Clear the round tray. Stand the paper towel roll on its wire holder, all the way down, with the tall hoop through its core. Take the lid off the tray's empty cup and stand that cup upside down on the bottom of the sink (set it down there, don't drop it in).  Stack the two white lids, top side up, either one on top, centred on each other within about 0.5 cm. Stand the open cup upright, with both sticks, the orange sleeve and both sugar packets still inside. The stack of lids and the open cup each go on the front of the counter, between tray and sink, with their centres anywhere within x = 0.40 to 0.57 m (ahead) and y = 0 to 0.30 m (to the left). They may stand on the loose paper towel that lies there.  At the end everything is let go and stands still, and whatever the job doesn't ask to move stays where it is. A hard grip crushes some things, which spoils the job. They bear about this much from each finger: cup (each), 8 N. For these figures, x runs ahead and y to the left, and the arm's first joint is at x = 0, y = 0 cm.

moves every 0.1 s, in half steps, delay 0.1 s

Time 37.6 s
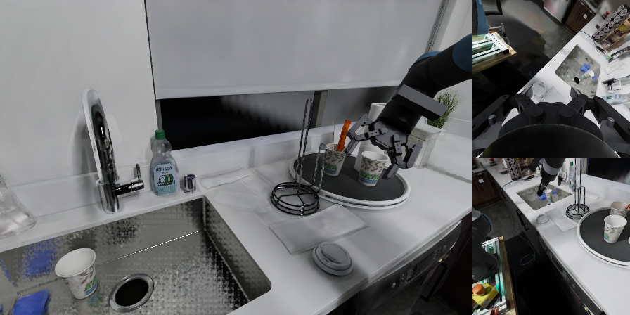C524 R574554366434563460427457553085

R549412654446604582500
R580414681450612579500
R614422700453616574500
R648434711456618568500
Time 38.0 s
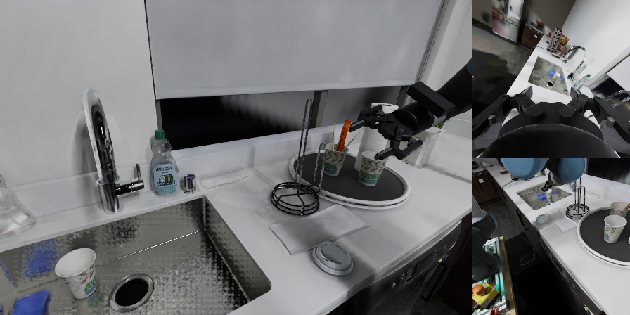C524 R578545381408532480466455583085

R628456664468590550500
R650470662471590543500
R669482653472590539500
R693494653470594537500
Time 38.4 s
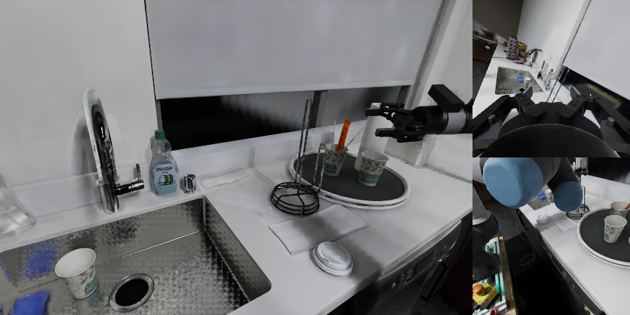C524 R596538406403507522519468593085

R712504646470596537500
R718516629471592533500
R708524608472584527500
R688528583475572522500
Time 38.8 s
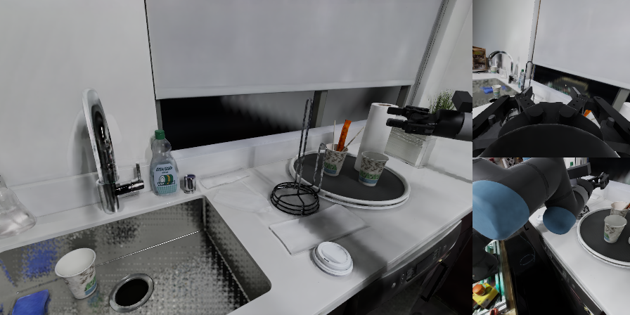C524 R620539423418498557557485581085

R656528562480558515500
R616520542485542510500
R577514526491526506500
R545506515496514503500
